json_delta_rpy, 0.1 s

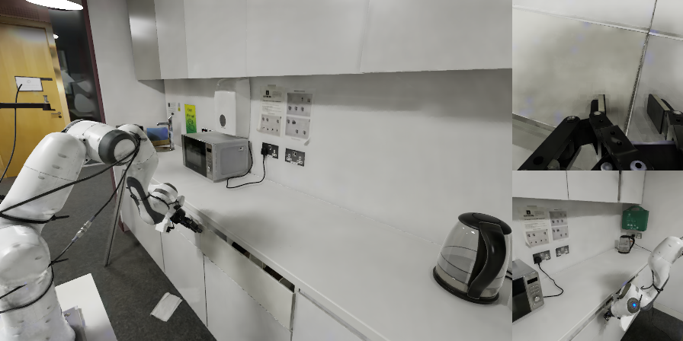R 613 220 -96, 62 -26 -74, 2 95 -31, 46. Camera 82 -775 580, 64 70 -31, 74 -67 2

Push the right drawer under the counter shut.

{"arm": {"position": {"x": 2.4, "y": 0.0, "z": -0.1}, "rotation": {"roll": -0.1, "pitch": 0.0, "yaw": 0.1}, "grip": 0.52}}
